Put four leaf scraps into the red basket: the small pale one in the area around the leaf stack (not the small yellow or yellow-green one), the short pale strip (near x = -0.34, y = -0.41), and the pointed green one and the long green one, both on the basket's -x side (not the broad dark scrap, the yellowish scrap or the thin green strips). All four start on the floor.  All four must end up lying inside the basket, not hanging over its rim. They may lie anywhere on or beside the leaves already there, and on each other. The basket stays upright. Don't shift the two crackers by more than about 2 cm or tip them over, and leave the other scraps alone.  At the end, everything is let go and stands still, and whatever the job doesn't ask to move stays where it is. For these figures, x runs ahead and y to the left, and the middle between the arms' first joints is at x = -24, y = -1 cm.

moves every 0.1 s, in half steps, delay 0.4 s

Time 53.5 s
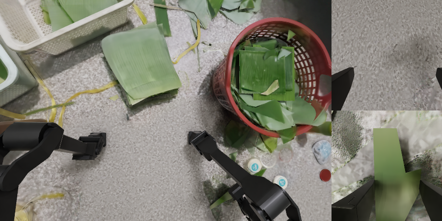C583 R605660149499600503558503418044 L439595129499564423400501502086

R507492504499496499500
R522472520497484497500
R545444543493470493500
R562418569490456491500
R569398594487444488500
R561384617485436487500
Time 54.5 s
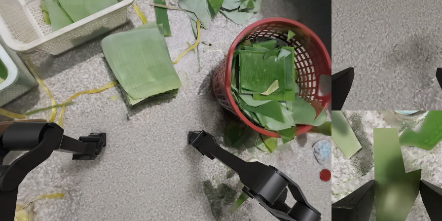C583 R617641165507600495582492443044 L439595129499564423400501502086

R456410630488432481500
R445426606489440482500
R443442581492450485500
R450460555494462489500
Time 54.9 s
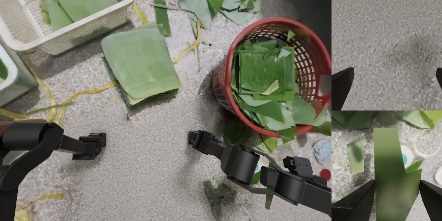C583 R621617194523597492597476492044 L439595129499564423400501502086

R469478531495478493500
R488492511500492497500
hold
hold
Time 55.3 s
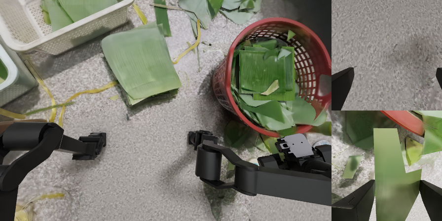C583 R609602215537593499587465535044 L439595129499564423400501502086

hold
hold
hold
hold
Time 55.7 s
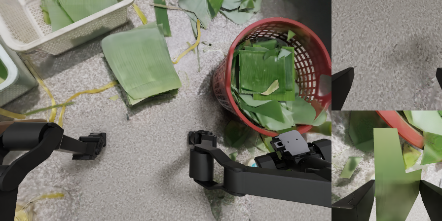C583 R608601216539592499586464537044 L439595129499564423400501502086

R503498506499496501500
R515498522497486503500
R529498542497474506500
R542500567498462509500
R547504591496452510500
R544510615493442510500
R535514637493438510500
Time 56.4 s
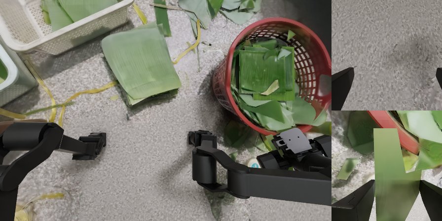C583 R609601220537593502584466543044 L439595129499564423400501502086

R521522653492434512500
R503528661491434510500
R484534664490436508500
R466536658490440508500
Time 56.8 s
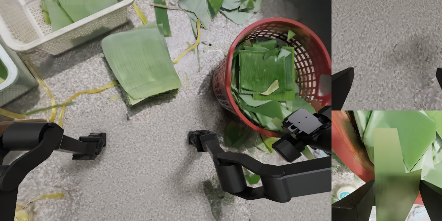C583 R619603243527596511561474575044 L439595129499564423400501502086

R453538641490446508500
R451534614492454506500
R456528584494466503500
R471516550497480500500
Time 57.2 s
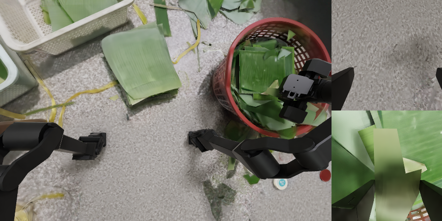C583 R617609272516598514529482594044 L439595129499564423400501502086

R488506519499492501500
R499500504
hold
hold
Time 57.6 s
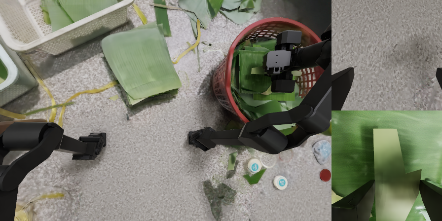C583 R608616293508599512499488599044 L439595129499564423400501502086

hold
hold
hold
R500510500497500500500
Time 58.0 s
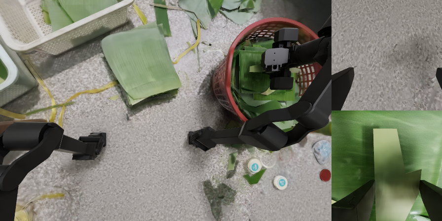C583 R608616294507599512499488599044 L439595129499564423400501502086

R501520499494500503500
R500526500493500505500
R500524500493500505500
R500520500493500505500
R500518500494500503500
R499516499
R499508499499500501514
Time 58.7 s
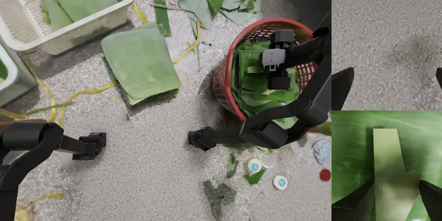C583 R608619294505599509499491600044 L439595129499564423400501502086

R501502499499500501514
R501500499500500500508
hold
hold
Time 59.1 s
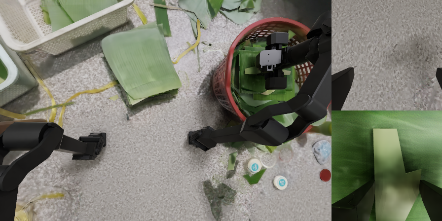C583 R607623293503600506499494600049 L439595129499564423400501502086

hold
hold
R501488501501500499500
R500476503504500496500
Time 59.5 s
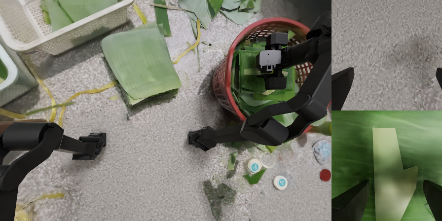C583 R608623293503600505499495600056 L439595129499564423400501502086

R500476500506500497500
R500478500508500494500
R501474501510500492500
R500484500507500495500
R501494499
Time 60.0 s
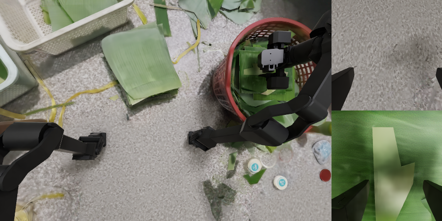C583 R607620294504600508499492600056 L439595129499564423400501502086

hold
hold
hold
hold
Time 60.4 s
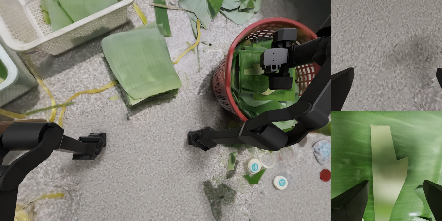C583 R608616294507599512499488599056 L439595129499564423400501502086

R505498491500504500500
R518490471501512499500
R534478439504522496500
R545466406507532493500
R545462379510542492500
R539460358509550490500
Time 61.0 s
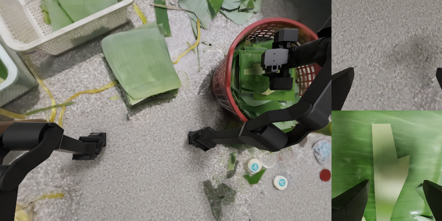C583 R609616292508599512501487599056 L439595129499564423400501502086

R526462346509554490500
R507464340509556487500
R489472342508558485500
R471480353505558486500
